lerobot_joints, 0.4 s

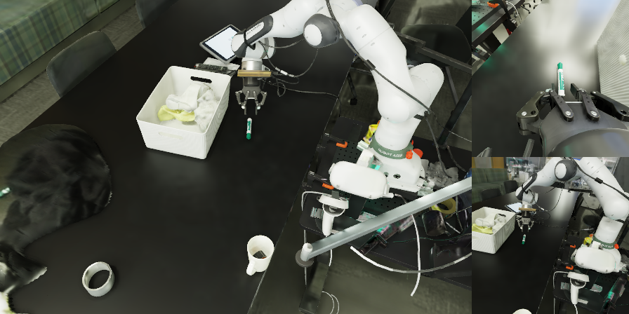R joints -18 55 -4 -84 31 104 26, 563 -105 60, -27 59 -76, 91 41 -1, 45. Camera 77 1009 1126, 30 -60 -75, -89 -45 0
{"j1.pos": -18.3, "j2.pos": 55.2, "j3.pos": -4.2, "j4.pos": -83.5, "j5.pos": 31.4, "j6.pos": 104.0, "j7.pos": 26.2, "grip.pos": 51}

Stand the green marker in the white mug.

{"j1.pos": -17.7, "j2.pos": 58.9, "j3.pos": -3.3, "j4.pos": -83.6, "j5.pos": 32.4, "j6.pos": 108.7, "j7.pos": 24.9, "grip.pos": 51}
